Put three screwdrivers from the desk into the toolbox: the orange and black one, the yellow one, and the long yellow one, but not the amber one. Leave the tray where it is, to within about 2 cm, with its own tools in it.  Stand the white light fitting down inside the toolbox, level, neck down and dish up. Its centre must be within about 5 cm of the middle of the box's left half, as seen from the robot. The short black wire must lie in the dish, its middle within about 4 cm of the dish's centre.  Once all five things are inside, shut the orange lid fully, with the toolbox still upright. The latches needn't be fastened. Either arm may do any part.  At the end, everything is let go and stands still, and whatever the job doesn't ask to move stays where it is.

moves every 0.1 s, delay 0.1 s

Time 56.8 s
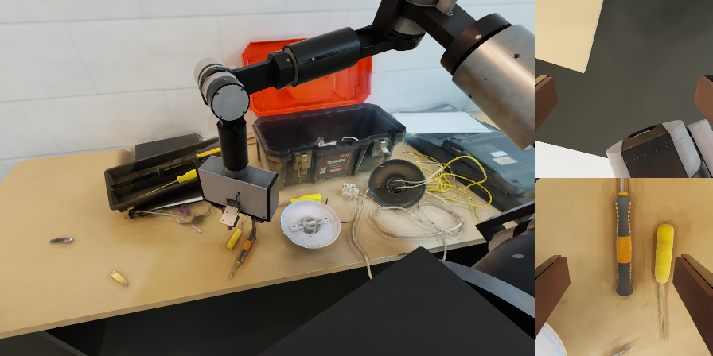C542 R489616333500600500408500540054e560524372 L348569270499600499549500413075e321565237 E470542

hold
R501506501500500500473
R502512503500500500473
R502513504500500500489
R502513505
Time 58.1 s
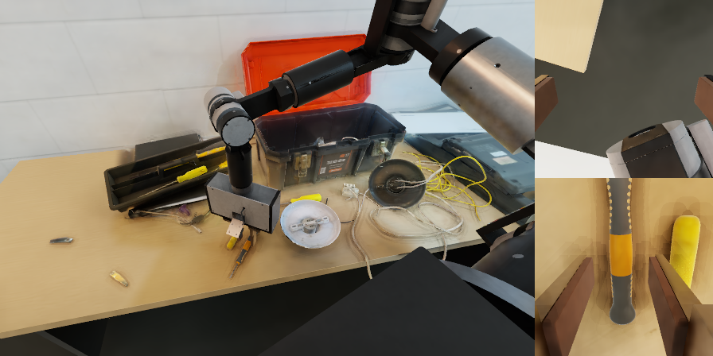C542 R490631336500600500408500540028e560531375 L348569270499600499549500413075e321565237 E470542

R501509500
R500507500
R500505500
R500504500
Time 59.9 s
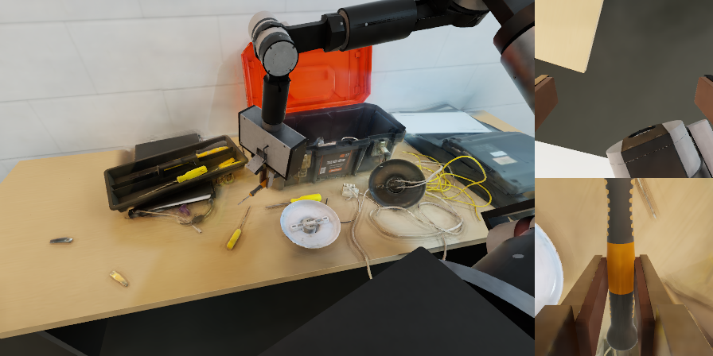C542 R503602364492598516434483573012e588513373 L348569270499600499549500413075e321565237 E470542

R518462540506518505490
R518463540505518505490
R518463539505517505490
R510478522504509502490
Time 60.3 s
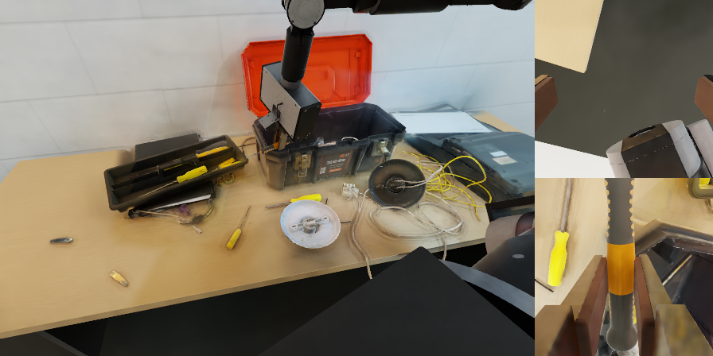C542 R511586381491596526457472586012e599507370 L348569270499600499549500413075e321565238 E470542

R502494506
hold
hold
hold
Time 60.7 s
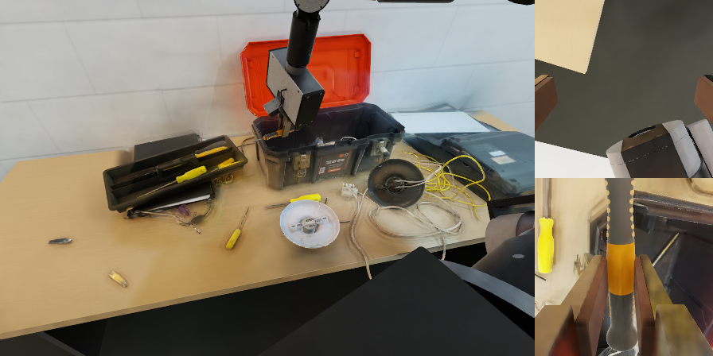C542 R512585385491595529460470587012e605510371 L348569270499600499549500413075e321565237 E470542

R506508529501505503490e511509506
R529529592504516507490e533528516
R561549634507523506490e548542519
R566546607506519502490e539535513
R535523544502509500490e517516505
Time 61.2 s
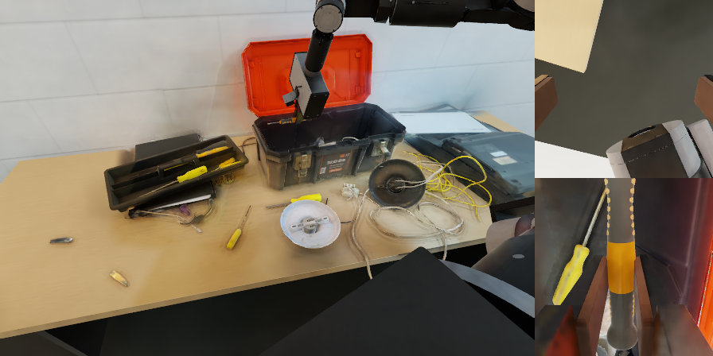C542 R533600427493592539485461591012e615517374 L348569270499600499549500413075e321565238 E470542

R508505508
hold
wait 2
R499506500
R499512500
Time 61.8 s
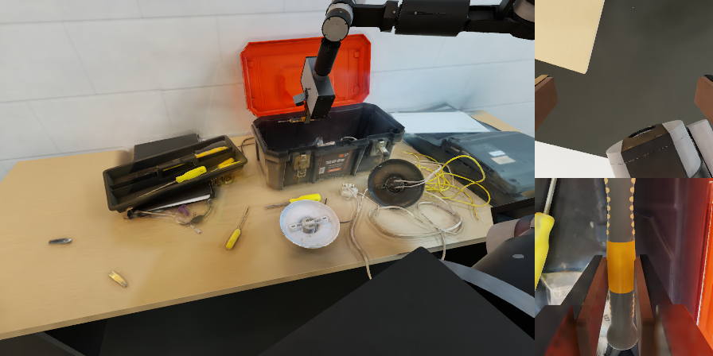C542 R533601428494592539486461591012e617520375 L348569270499600499549500413075e321565237 E470542

R500515499
R500515499
R500514500
R500514500
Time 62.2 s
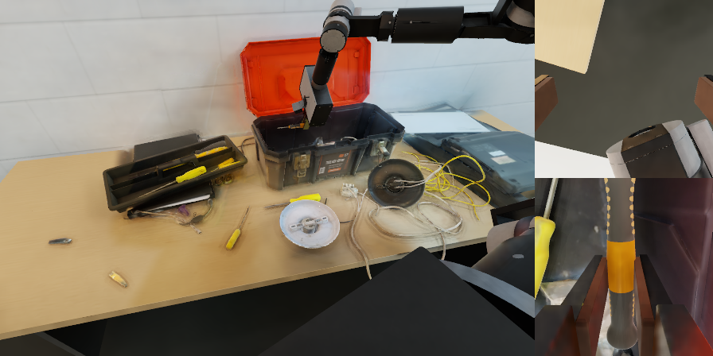C542 R533608428494592539486461591012e617522377 L348569270499600499549500413075e321565237 E470542

R500509500
R500509500
R500513500
R500515500
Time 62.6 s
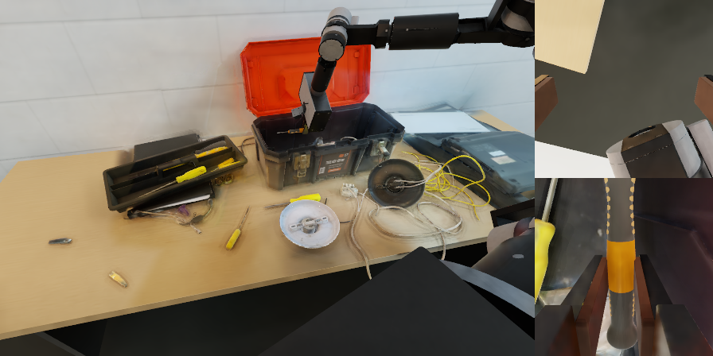C542 R533612428494592539486461591012e616524377 L348569270499600499549500413075e321565237 E470542

R500514500
R500514500
R499514500
R499509500
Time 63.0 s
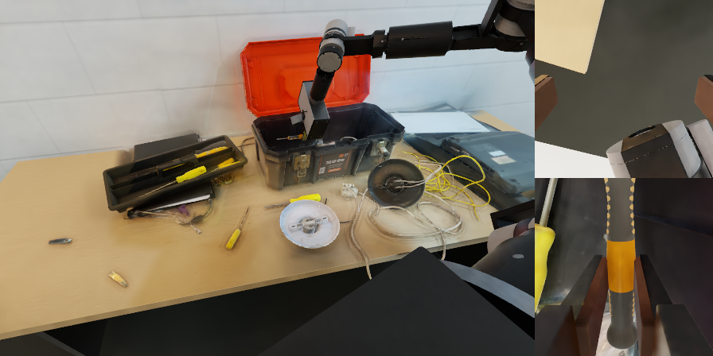C542 R532618428494592539486461591012e616526379 L348569270499600499549500413075e321565237 E470542

R500510500
R500513500
R500514499
R500514499
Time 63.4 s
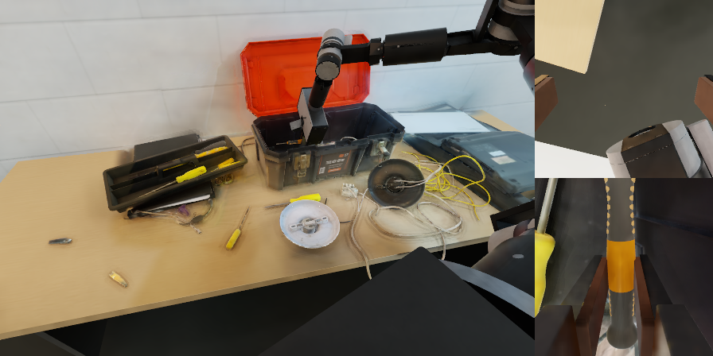C542 R532623428494592539486461591012e615528380 L348569270499600499549500413075e321565237 E470542

R500515500
R500515500
R500509500
R500506500
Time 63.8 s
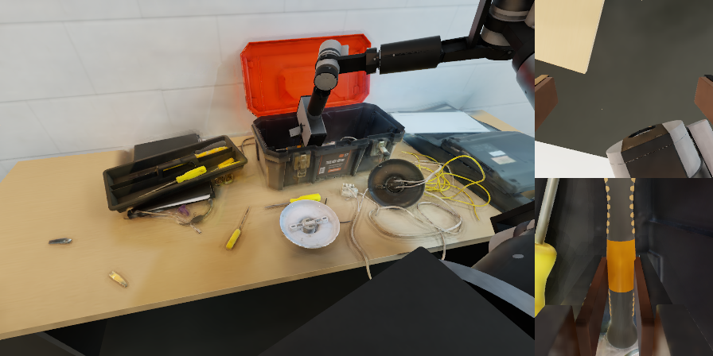C542 R532628428494592538486461591012e614531381 L348569270499600499549500413075e321565237 E470542

R500506500
R500505500
R500504500
R500502500500499500514
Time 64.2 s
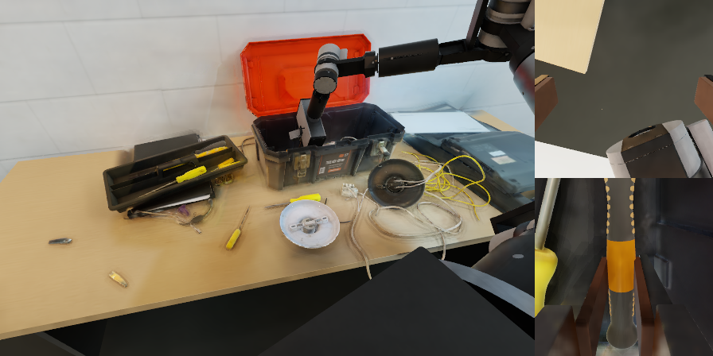C542 R532630428494592539486461591012e614531381 L348569270499600499549500413075e321565237 E470542

R500500500500499500509
hold
hold
hold
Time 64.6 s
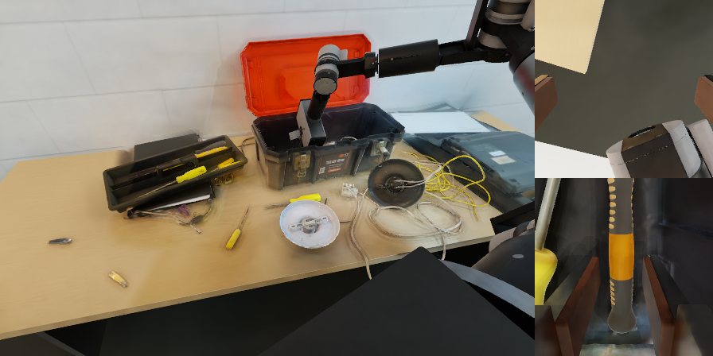C542 R532630428493592538485461591022e614531381 L348569270499600499549500413075e321565237 E470542

hold
hold
R500479499
R500457497
R500453486499499502500
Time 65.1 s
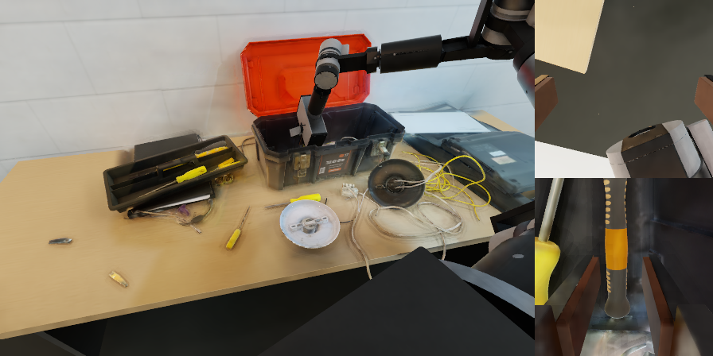C542 R532622427494592538485461591021e616528379 L348569270499600499549500413075e321565237 E470542

R500457475497498504500
R501463467496498504500
R502468462496498505500
R502469460496497506500
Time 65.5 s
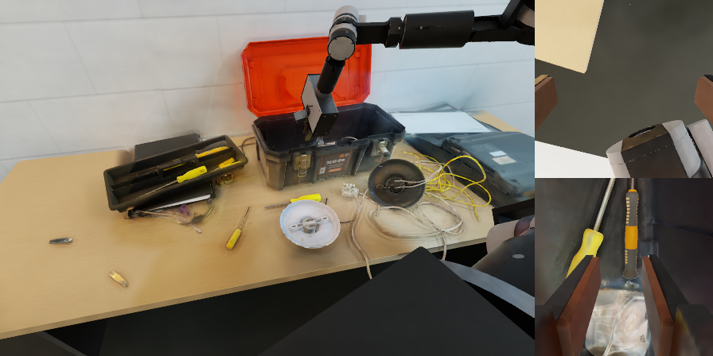C542 R532606413487594533484466593021e624521374 L348569270499600499549500413075e321565237 E470542

R502469461496497505500
R502469461496498505511
R502469460496497505511
R502469460496497505500
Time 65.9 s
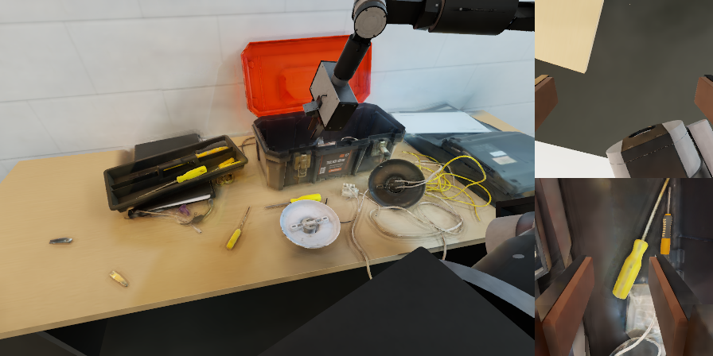C542 R533593395479594525482471594032e633518368 L348569270499600499549500413075e321565237 E470542

R502469460495497505500
R502469460495497505500
R502469461496498506500
R501482478498499504500
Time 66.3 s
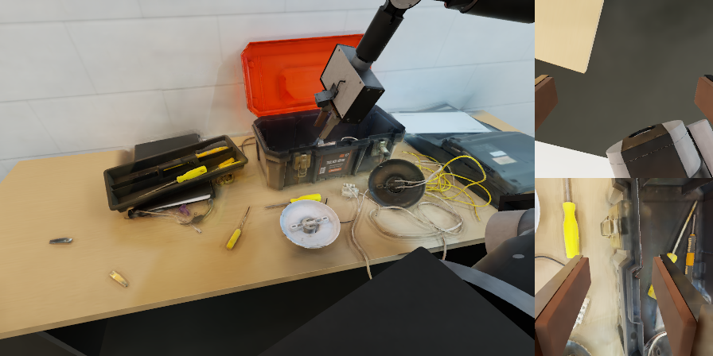C542 R534580378470594518481476595032e639516364 L348569270499600499549500413075e321565238 E470542

R500495496
hold
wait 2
R499524499e499506504
R500573492e499521513
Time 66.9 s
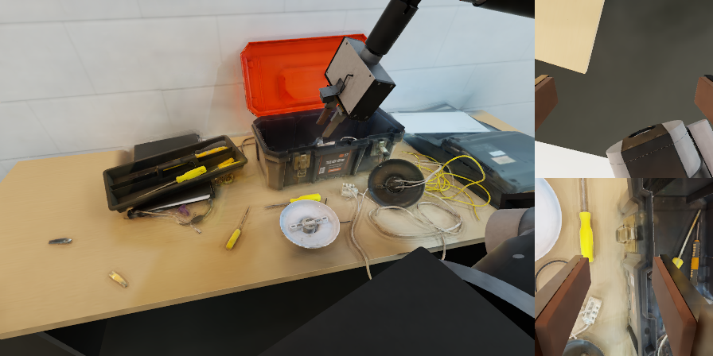C542 R533582377469593518481476595032e641518364 L348569270499600499549500413075e321565237 E470542

R504603475498499501500e500532518
R506582467497498501500e501527514
R505536481e500512506
R502508496
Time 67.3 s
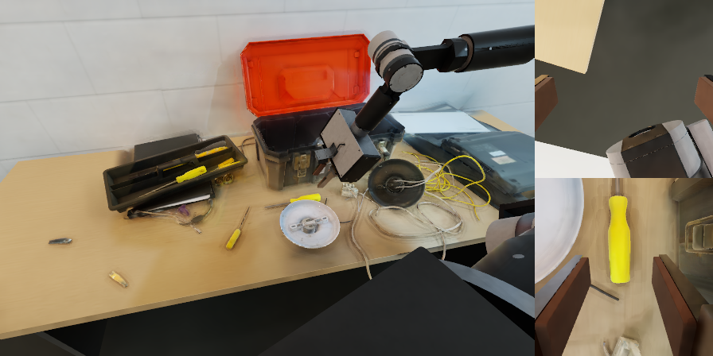C542 R535613367467593515480477595032e641525369 L348569270499600499549500413075e321565237 E470542

hold
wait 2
R502505502500500501500
R503511504
R504513504499499501500
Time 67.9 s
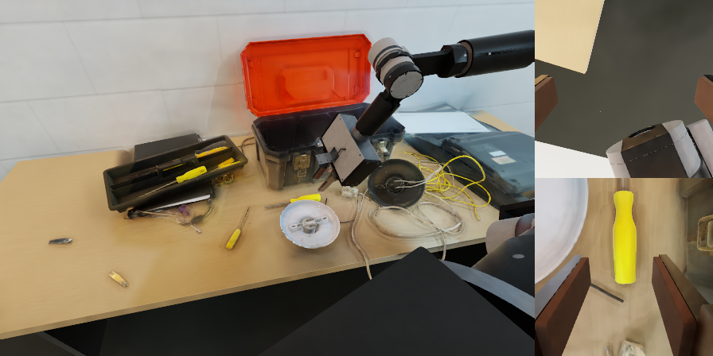C542 R535616369466593515480477595032e642527369 L348569270499600499549500413075e321565237 E470542

R504513504499499502500
R504513504e506502497
R504513503500499501500e504499497
R503508503
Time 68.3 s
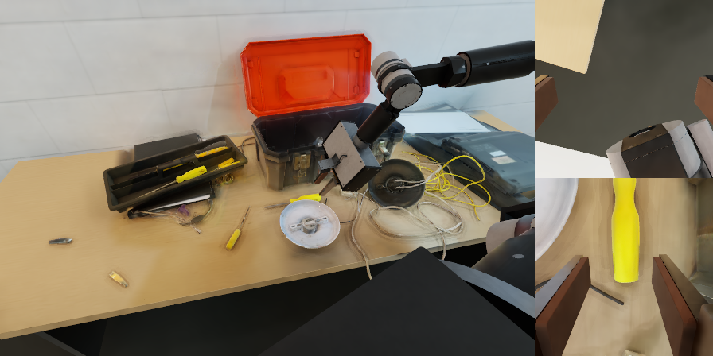C542 R537621370464592514479477595032e644529369 L348569270499600499549500413075e321565237 E470542

R500509502
R498512502
R497514502
R497514503
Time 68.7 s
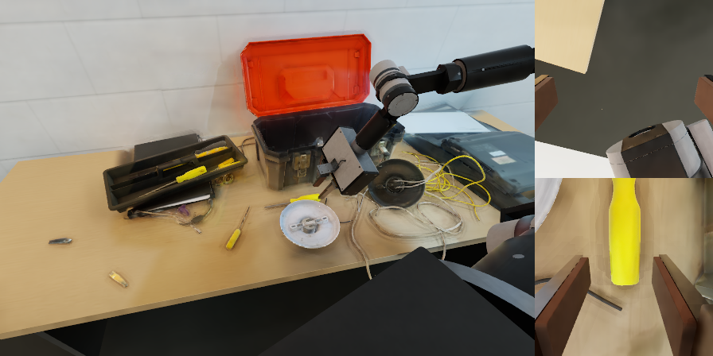C542 R536625371464592514479477595032e643530369 L348569270499600499549500413075e321565237 E470542

R497514502e492496503
R497514502e492495503
R499508502
R499504500
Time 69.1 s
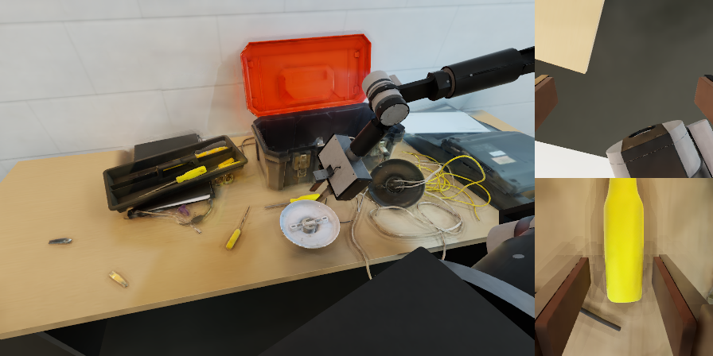C542 R535630372464592514479477595032e640530371 L348569270499600499549500413075e321565237 E470542

R498503500
R499504501
R499504501
R499504500e496493499
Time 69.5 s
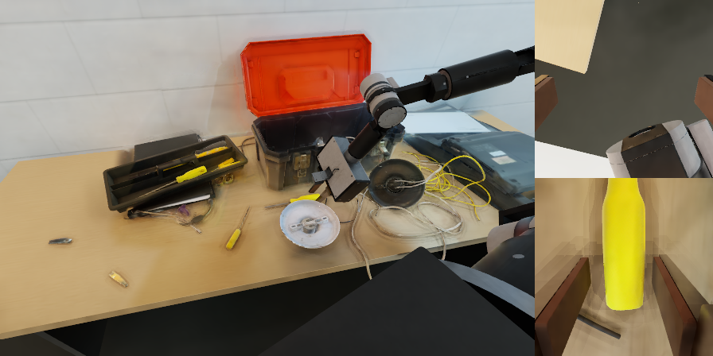C542 R534632372464592514479477595032e639529372 L348569270499600499549500413075e321565237 E470542

R499503500e495491499
R500501501500500501468
R500500501500500501468
R500500500500500500478
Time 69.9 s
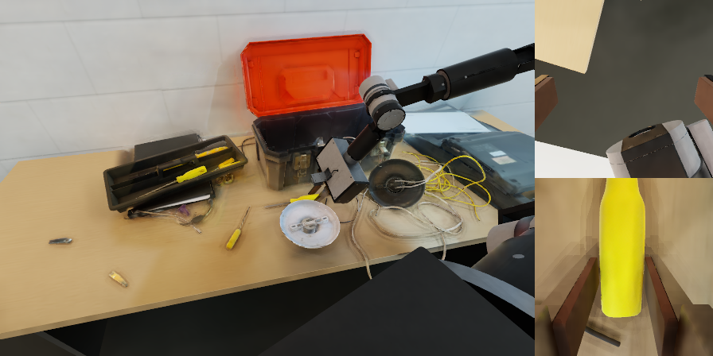C542 R534632372463592514479477595023e638528371 L348569270499600499549500413075e321565237 E470542

R500500500500500500478
R500500500500500500478
R505479498
R510458496
R506450501495500499490
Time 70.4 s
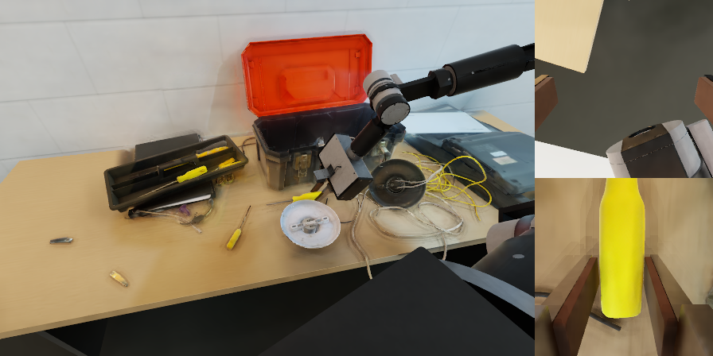C542 R537621371464593512478479595023e642526368 L348569270499600499549500413075e321565238 E470542

R502449506489499498490
R501449508486499497490
R501449509484499496490e493491499
R500449509484499497490
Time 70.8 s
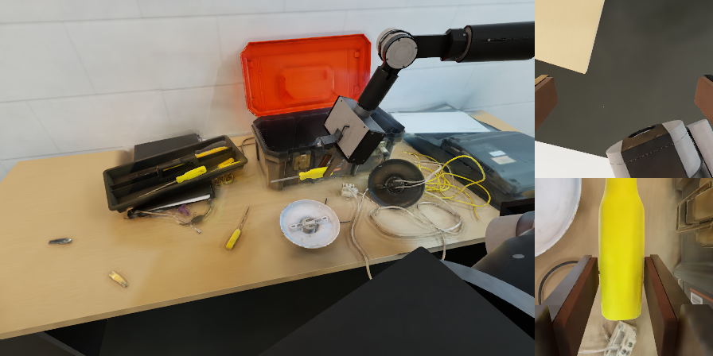C542 R538600374470595490476502597023e643523366 L348569270499600499549500413075e321565237 E470542

R501449509485499497490
R501449508484498496490
R500449508484498496490
R499472506491499498490
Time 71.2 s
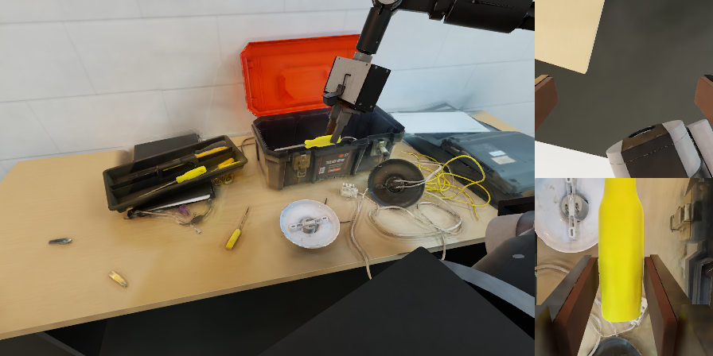C542 R540580377475592469474524594023e637520368 L348569270499600499549500413075e321565237 E470542

R498494502
hold
hold
hold
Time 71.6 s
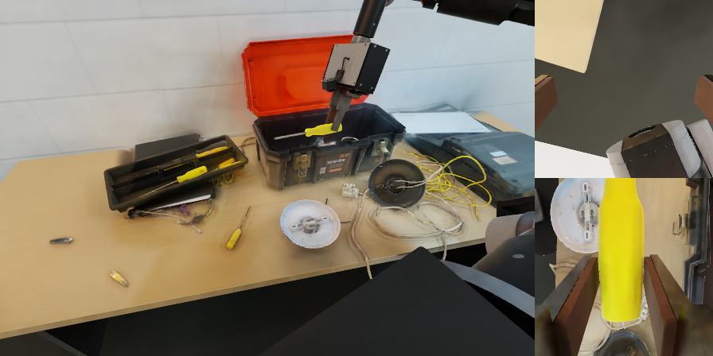C542 R539578377475591468474526593023e633520370 L348569270499600499549500413075e321565237 E470542

hold
R500504507e499503502
R502514524497500499490e491510509
R506527542494500499490e483518517
R510539550493500498490e478525520
R514545548492499497490e476529521
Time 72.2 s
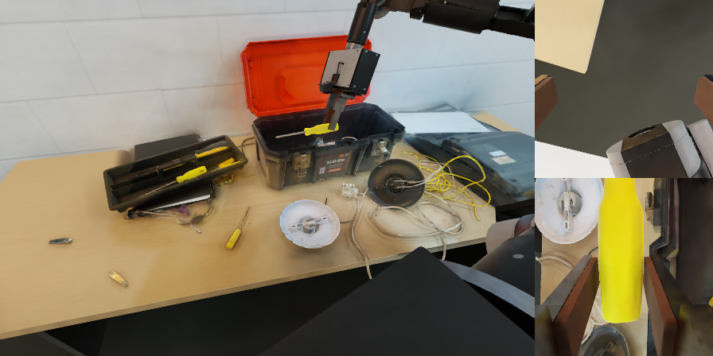C542 R542589393477589461474533591023e628526374 L348569270499600499549500413075e321565237 E470542

R514542538493499498490e479527517
R510529523496500499490e488518510
R505512509e496507504
R501502501
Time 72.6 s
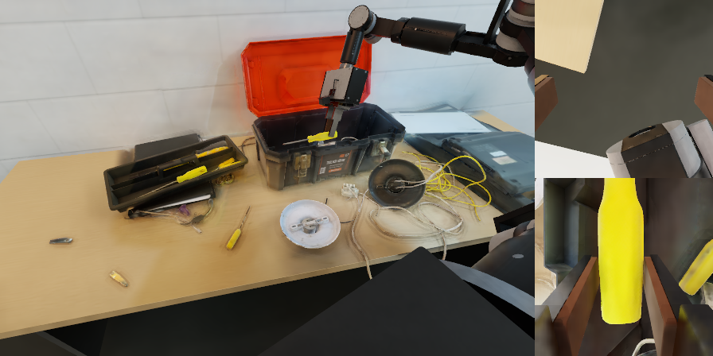C542 R546601404479587455474539588023e622533380 L348569270499600499549500413075e321565237 E470542

hold
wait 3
R500506500
R500512500
R501514500
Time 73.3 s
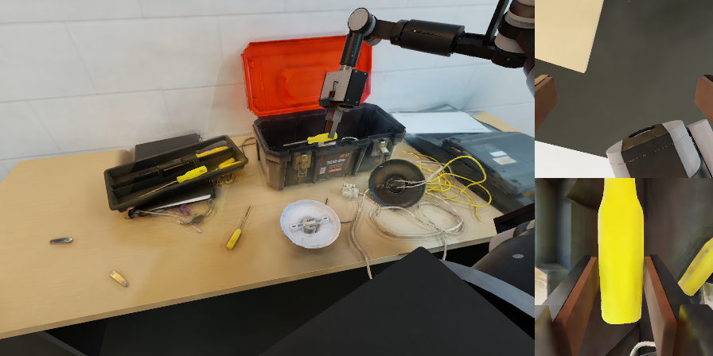C542 R546603404479587455474539588023e622534380 L348569270499600499549500413075e321565237 E470542

R501514500
R500515500
R500514500
R501514500
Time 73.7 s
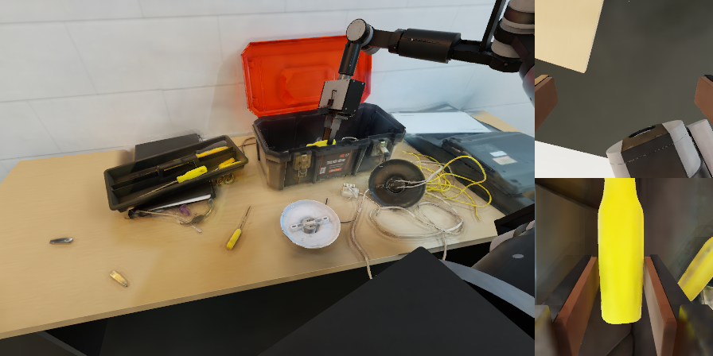C542 R546610404479587455474539588023e623537381 L348569270499600499549500413075e321565237 E470542

R501514500
R500514500500501499490
R500515500
R501515499
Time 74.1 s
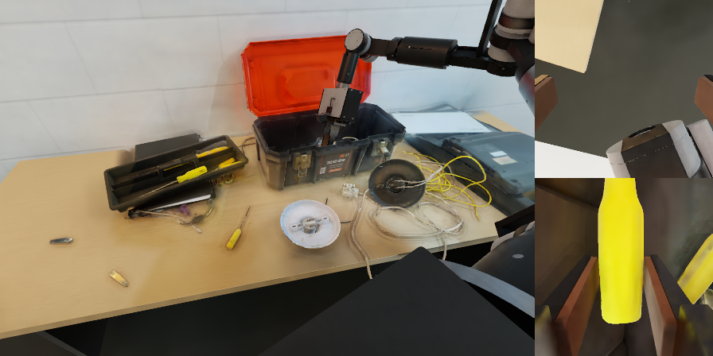C542 R546616404479587456475539589023e623539381 L348569270499600499549500413075e321565237 E470542

R501514499
R501514500
R500514500
R500514500
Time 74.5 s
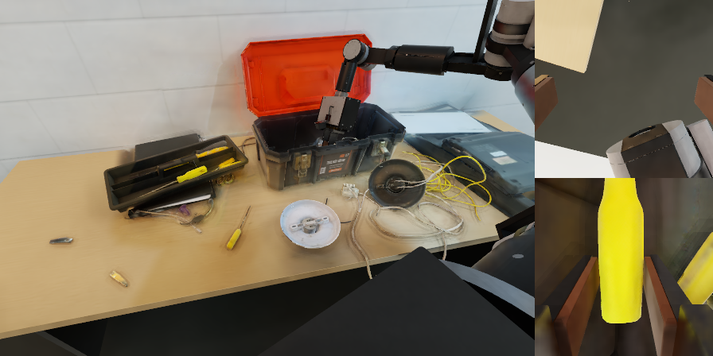C542 R546621404479587456475539589023e623542382 L348569270499600499549500413075e321565237 E470542

R501514500
R501515499
R501514499
R500511500
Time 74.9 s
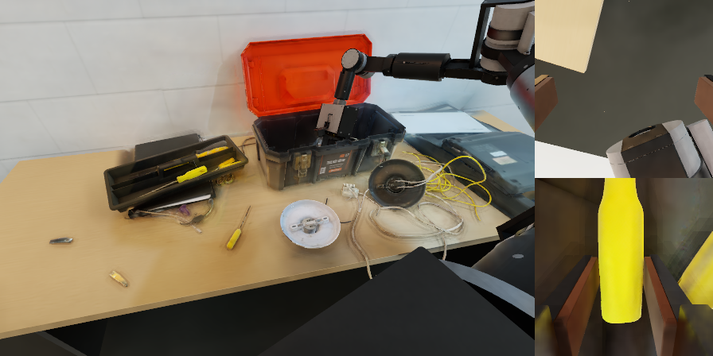C542 R546627404479587456475539589023e623544382 L348569270499600499549500413075e321565237 E470542

R500508500
R500505500
R500504500
R500502500500500500514
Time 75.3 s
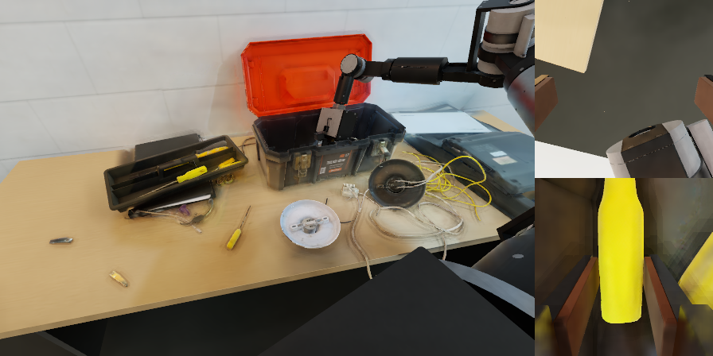C542 R546629404479587456475539589025e623545383 L348569270499600499549500413075e321565237 E470542

R500501500500500500509
hold
hold
hold
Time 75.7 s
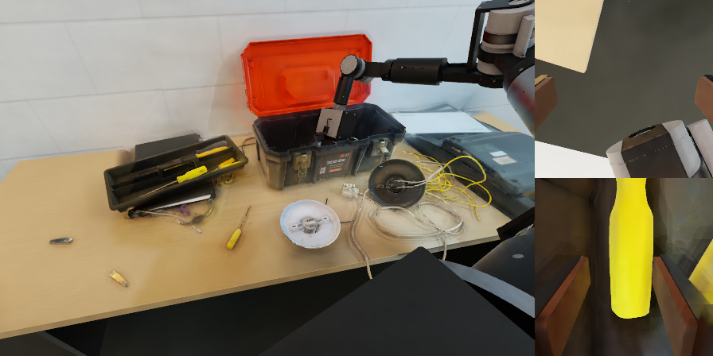C542 R546629404479587456475539589032e623545383 L348569270499600499549500413075e321565237 E470542

hold
hold
R500479500
R500458500
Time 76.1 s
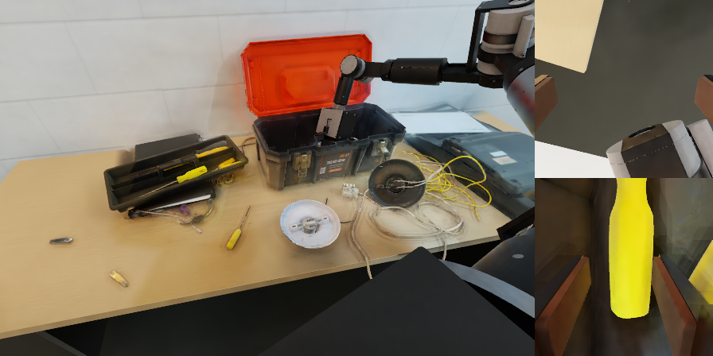C542 R547626404479587455475540588032e623543382 L348569270499600499549500413075e321565237 E470542

R499451501
R499451501
R499451500
R498451500
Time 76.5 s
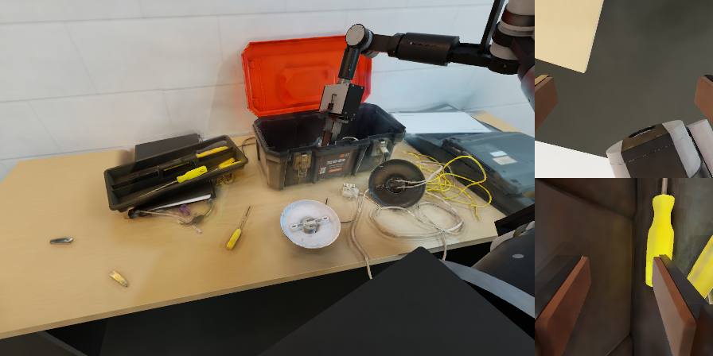C542 R547605404479587455475540588032e623535380 L348569270499600499549500413075e321565237 E470542

R495455492504499499522
R492459483507499497522
R490465473511499495508
R488471466514498494500
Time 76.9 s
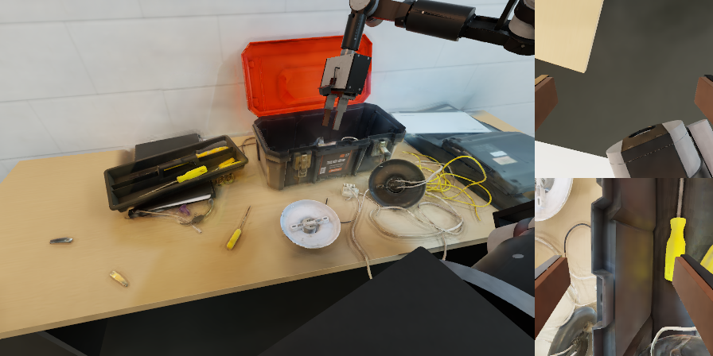C542 R543587395485593466476530592054e623524375 L348569270499600499549500413075e321565237 E470542

R493484480509498497500
R498495495
hold
hold
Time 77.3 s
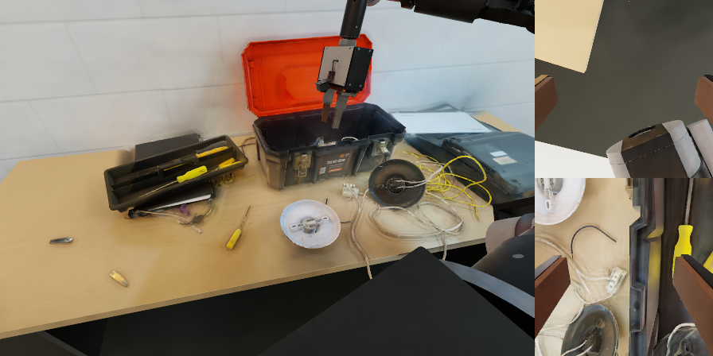C542 R542584392487595471475525594054e623518372 L348569270499600499549500413075e321565237 E470542

hold
R497501497e498499500
R488506488503500498500e492496500
R479512476506500495500e485491499
R473516465508499494500e478486498
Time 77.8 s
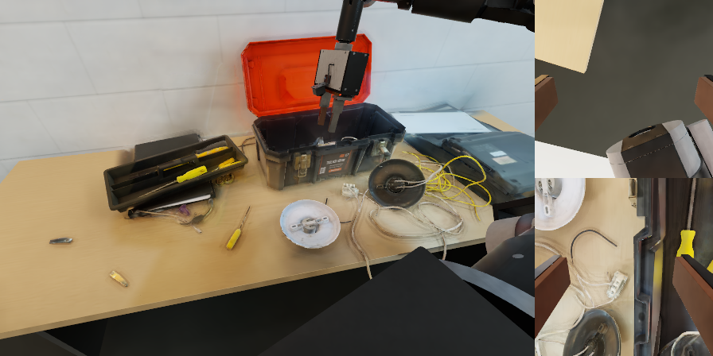C542 R535588384491597477477521595054e619515372 L348569270499600499549500413075e321565237 E470542

R471521455510498494500e474483496
R473524447511498495500e472481494
R479526443510498496500e471481493
R486527442509497497500e471482492
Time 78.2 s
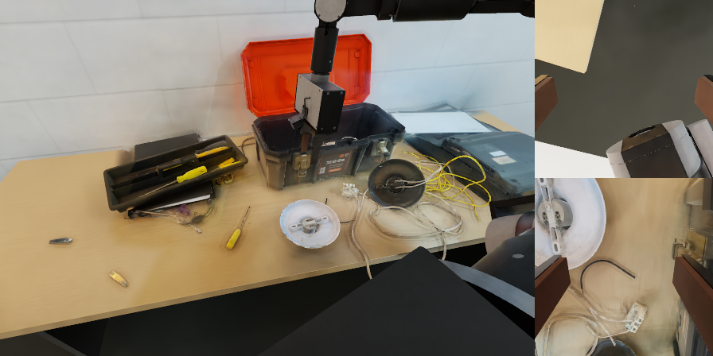C542 R525597365497599490477509597054e609509370 L348569270499600499549500413075e321565237 E470542

R494526446508497498500e473483491
R501523453506497498500e477486491
R504518464504498499500e482490493
R503511479e490494495
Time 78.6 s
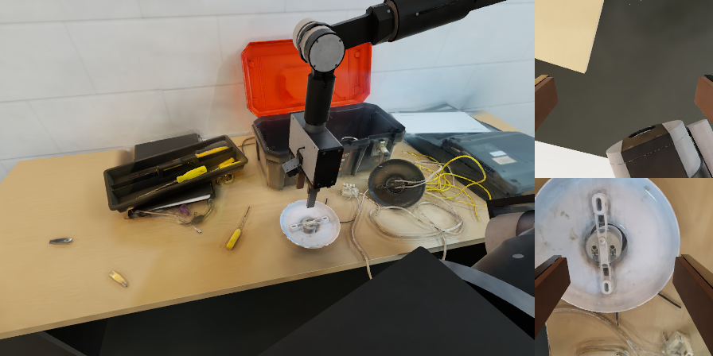C542 R523607345500600499474501596054e600504367 L348569270499600499549500413075e321565237 E470542

R502504492e496497498
hold
hold
hold
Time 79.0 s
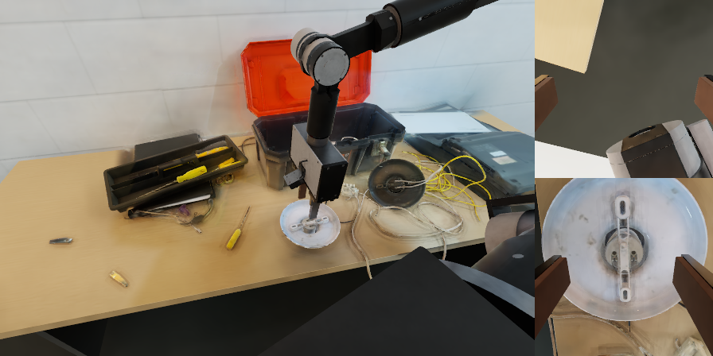C542 R524608343500600500473500596054e599503367 L348569270499600499549500413075e321565237 E470542

hold
R502506501500499500492
R504511502500499500492
R505513501
R505513501
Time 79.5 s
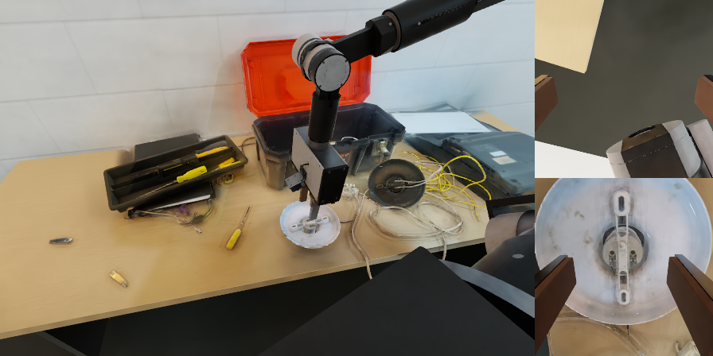C542 R525611344500600500472500596047e599504367 L348569270499600499549500413075e321565237 E470542

R505513502501499500500
R504513501
R503514500
R502514501
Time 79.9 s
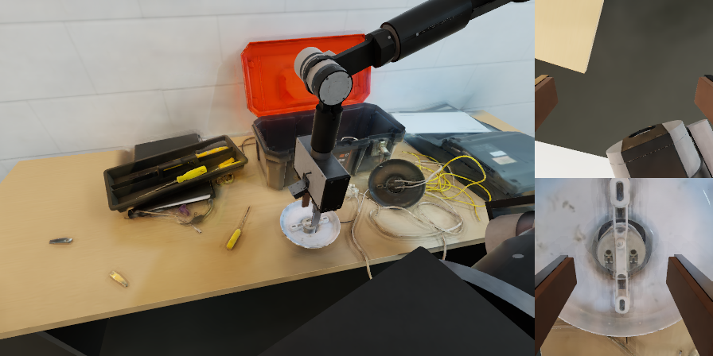C542 R527618344499600501472499596047e598506369 L348569270499600499549500413075e321565237 E470542

R502514501
R503513500
R502510500
R500508500e494498499
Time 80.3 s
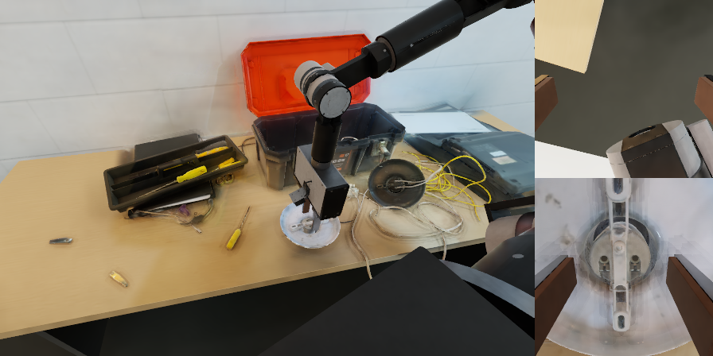C542 R527623344500600501472499596047e596507370 L348569270499600499549500413075e321565237 E470542

R500506500e494497498
R501504500
R500502500500499499460
R500501500500500499460
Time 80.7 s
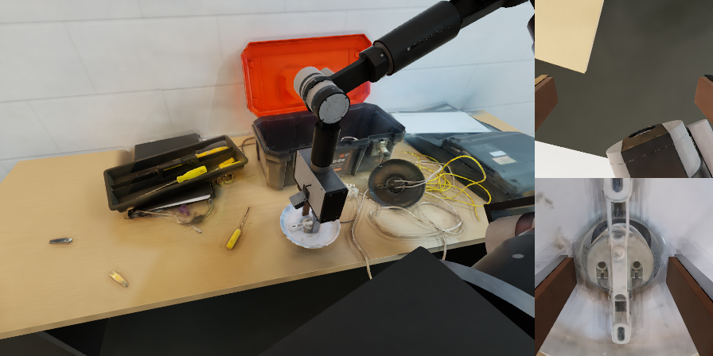C542 R528624344500600501471500596027e595507370 L348569270499600499549500413075e321565237 E470542

R500499500500500500473
R499500501500500501474
R500499500500500500474
R500476504
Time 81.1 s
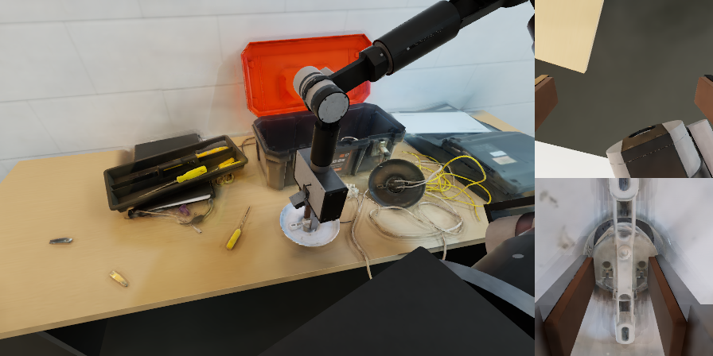C542 R528621345501600500471500596027e598505369 L348569270499600499549500413075e321565237 E470542

R499454508
R497449518
R496452526500499501490
R496454529
